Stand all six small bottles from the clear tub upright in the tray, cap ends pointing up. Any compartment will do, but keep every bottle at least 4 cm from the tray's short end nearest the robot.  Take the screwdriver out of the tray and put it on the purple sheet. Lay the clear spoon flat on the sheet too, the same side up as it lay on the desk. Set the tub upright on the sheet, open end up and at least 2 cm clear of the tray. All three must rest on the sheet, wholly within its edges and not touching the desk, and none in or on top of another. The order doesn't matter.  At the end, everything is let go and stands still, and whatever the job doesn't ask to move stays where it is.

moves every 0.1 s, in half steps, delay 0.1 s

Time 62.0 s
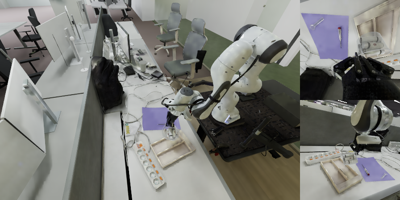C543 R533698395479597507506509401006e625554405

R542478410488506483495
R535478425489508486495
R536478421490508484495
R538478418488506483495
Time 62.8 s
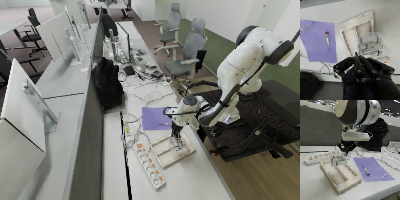C543 R541697374488599505511507401006e628555402

R540482406491508482495
R532484423491510485495
R531484420493510484495
R534486417494508482495
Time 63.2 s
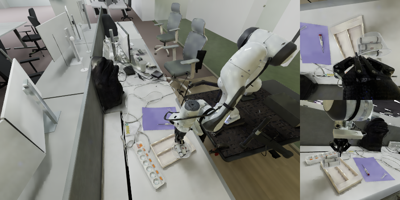C543 R545697363493600504513505401006e629556400

R538484405494508482495
R530484421494508485495
R530484421494510485495
R530482424493510484495
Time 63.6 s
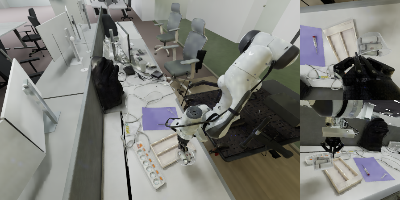C543 R549697353498600504515505401006e629557396

R530480424493510484495
R529480429493508484495
R523480439494510485495
R521486452493510487495
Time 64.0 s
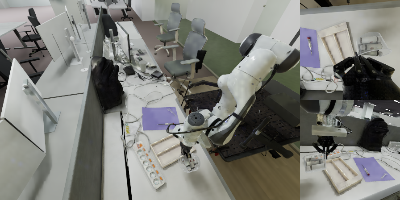C543 R553698343502600504516504401006e629560392

R515492463493510489495
R514494470493510489495
R513496474493510489495
R512494476493510489495
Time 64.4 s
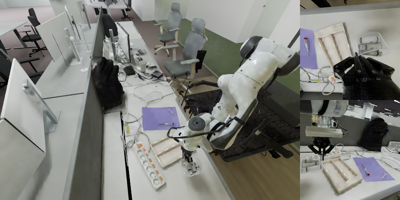C543 R554700339503600505516504401006e629561388

R512492476492510488495
R513492474492510488495
R512486476490508490495
R509480479492508491495
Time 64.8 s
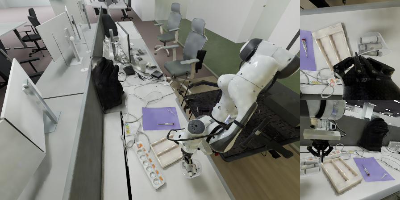C543 R554703338504600505515505401006e628563386

R509476482492508491495
R509474482490508490495
R511474483490508490495
R511474483490508490495
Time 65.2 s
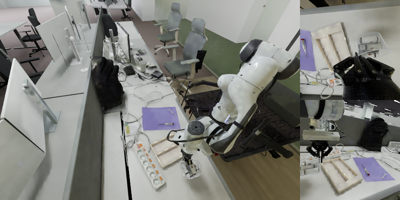C543 R554703338505600505515504401006e628564386

R509474486492506494495
R509478492494502495495
R510484498
R509490502
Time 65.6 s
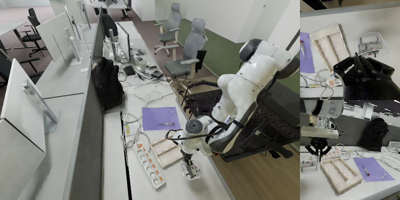C543 R555701336508600502512501401006e628563386

R506494502
R505500504
R506504505
R503504505
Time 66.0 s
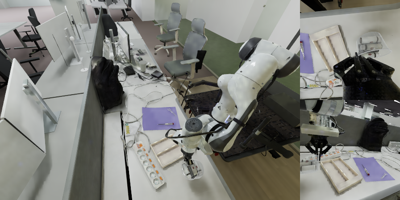C543 R555699335509600501512500401006e628562388

R503504503
hold
hold
hold
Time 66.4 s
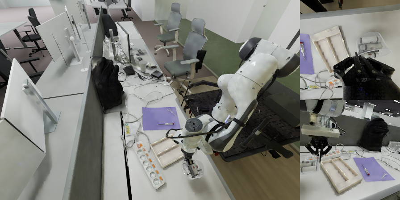C543 R556700336509600501512500401006e628563388

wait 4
R490504500501500493495
R486508499501500486495
R483520496503500474495
R477532494505500465495
R473546491509500461495
R470556489510500459495
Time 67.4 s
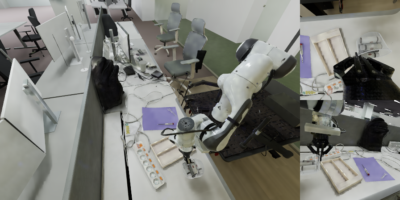C543 R555700337520598501512498401006e624565387

R473564486510500459495
R476566486510498459495
R477566484508498458495
R479564485510498456495
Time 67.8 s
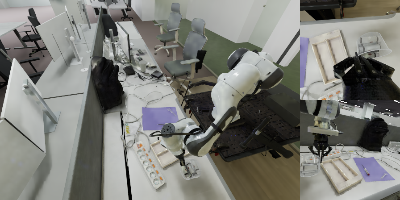C543 R553706337538592503511499401006e614574381

R479558485508498458495
R480554486508498458495
R482548488509498461495
R483542489507498462495
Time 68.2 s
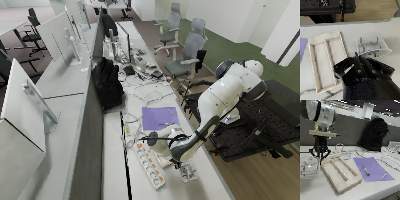C543 R550712336554584505511499401006e603587378

R488538490509498464495
R489536491509498464495
R498534490509500464495
R505532491510502465495
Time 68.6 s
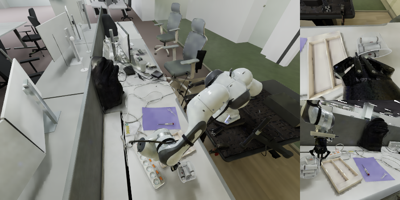C543 R548714335566575506512497401006e593600378

R518530491510504465495
R530528491510504465495
R543524491511506468495
R556520491512506469495
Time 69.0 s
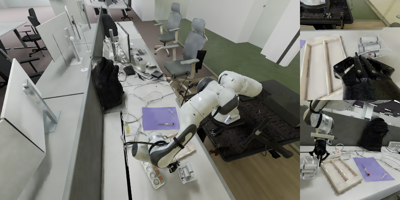C543 R549716334576564506510496401006e587612380

R565516493511508470495
R569514494511508470495
R571512495511508470495
R572510499511510470495
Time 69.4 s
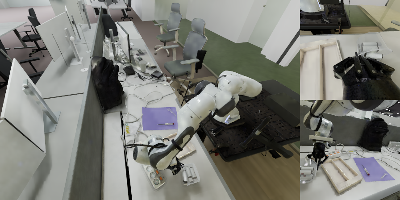C543 R556717332583556504507496400006e586616381

R576510502510510469495
R576510505510510469495
R577512506510510469495
R577512506511510470495
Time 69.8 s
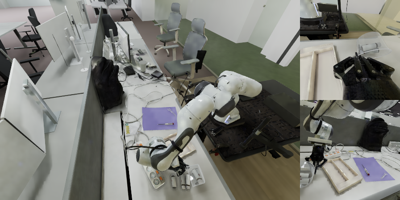C543 R564717331588547501504496400006e586617380

R577510506512510469495
R577508506512510469495
R576500505517510470495
R575496506521510471495
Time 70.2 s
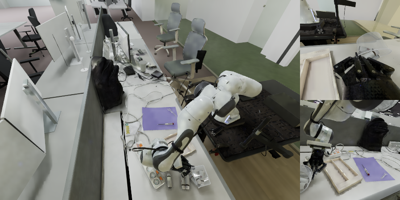C543 R572718330593538498500496400006e586617380

R569486504524512473495
R566478504530512475495
R559468504534514476495
R556458504538512479495
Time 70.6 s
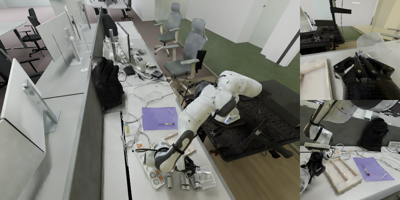C543 R579716329595529496495501400006e586617380

R554456503539512480495
R556454501539512480495
R546470504532508482495
R536486509524504486495
